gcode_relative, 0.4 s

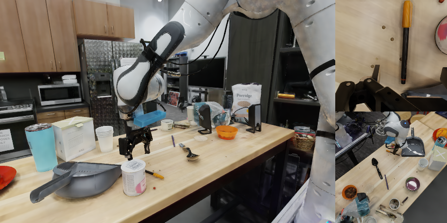R 508 235 55, -15 -5 -99, -30 95 0, 88. Camera -27 520 385, 76 -60 -24, -63 -78 -2

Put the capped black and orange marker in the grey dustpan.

G91 G1 X7.8 Y1.7 Z-7.9 A0.9 B-2.2 C0.5 S36.6
